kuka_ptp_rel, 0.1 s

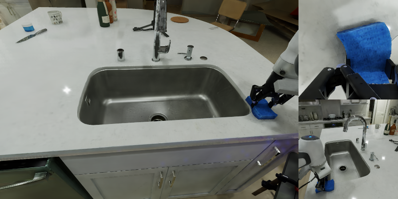R joints -20 -6 -9 -145 -3 139 31, 398 -214 17, -1 0 -100, 85 53 -1, 54. Camera 435 439 464, 49 -53 -69, -72 -70 3

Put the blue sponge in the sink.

PTP_REL {A1 0.30, A2 -0.56, A3 0.20, A4 1.67, A5 0.04, A6 -2.24, A7 0.41}
GRIP(14.8)
